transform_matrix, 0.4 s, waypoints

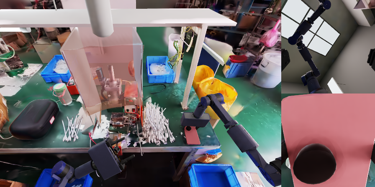R 582 -336 26, 10 0 -100, -8 -100 0, 77. L 362 55 219, 26 -89 37, 56 46 69, 82. Base. Camera 86 0 793, 74 -2 -67, -2 -100 0
right matrix: 0.992 -0.082 0.099 0.582 -0.082 -0.997 -0.004 -0.336 0.099 -0.005 -0.995 0.026; gripper: 0.077
left matrix: 0.788 0.556 0.264 0.362 -0.024 0.457 -0.889 0.055 -0.615 0.694 0.374 0.219; gripper: 0.082
base: 0.000 0.000 0.000

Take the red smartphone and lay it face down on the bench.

right matrix: 0.992 -0.083 0.095 0.582 -0.083 -0.997 -0.003 -0.336 0.095 -0.005 -0.995 0.015; gripper: 0.036
